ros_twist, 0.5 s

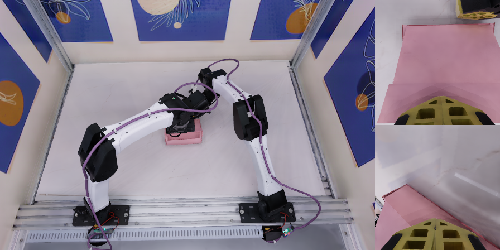R 409 -19 36, -25 64 -73, 3 -75 -66, 0. L 294 14 141, 35 4 -94, 5 -100 -3, 0. Camera -179 -11 955, 51 -1 -86, -2 -100 0

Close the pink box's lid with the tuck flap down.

right_twist: {linear: {x: 0.000, y: 0.000, z: 0.000}, angular: {x: 0.00, y: 0.00, z: 0.00}}
right_gripper: {position: 0.000}
left_twist: {linear: {x: -0.017, y: -0.002, z: -0.016}, angular: {x: -0.01, y: -0.01, z: 0.00}}
left_gripper: {position: 0.000}
